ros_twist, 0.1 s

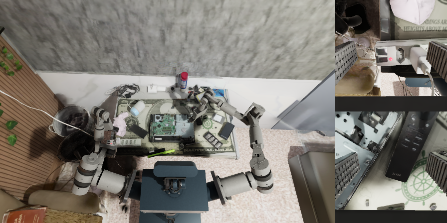R 531 -194 56, 14 0 -99, 56 -82 8, 79. L 369 442 111, -1 0 -100, 4 -100 0, 81. Camera -162 29 1341, 51 0 -86, 2 -100 1

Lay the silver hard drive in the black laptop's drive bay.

right_twist: {linear: {x: 0.001, y: -0.132, z: 0.037}, angular: {x: 0.03, y: 0.10, z: 0.36}}
right_gripper: {position: 0.081}
left_twist: {linear: {x: 0.000, y: 0.000, z: 0.000}, angular: {x: 0.00, y: 0.00, z: 0.00}}
left_gripper: {position: 0.081}
